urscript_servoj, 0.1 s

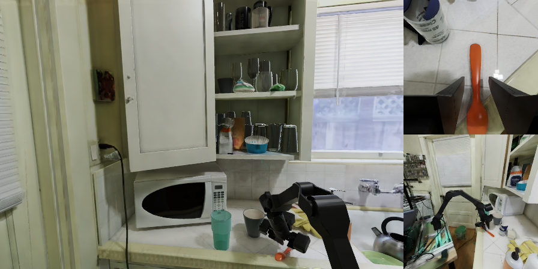R joints -27 125 88 -36 25 50, 387 -276 29, 5 -50 -87, -99 -16 3, 36. Camera -79 395 569, 86 -51 -11, -51 -86 -2
servoj([-0.4679, 2.1817, 1.5412, -0.6298, 0.4299, 0.8670])
rq_move(147)

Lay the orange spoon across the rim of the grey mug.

servoj([-0.4718, 2.1876, 1.5348, -0.6151, 0.4289, 0.8647])
